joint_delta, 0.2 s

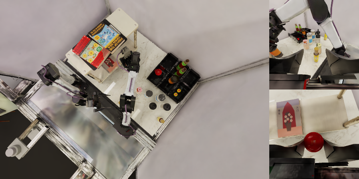R joints 31 127 108 -28 -36 -31, 434 60 119, 16 80 -58, 98 -21 -3, 67. L joints -98 87 29 73 -47 13, 80 -81 220, 64 -75 17, -76 -65 -2, 86. Camera 200 -243 1024, 9 9 -99, 64 -77 -1

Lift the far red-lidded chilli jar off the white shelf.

R501501501509510506478 L500500500500500500501
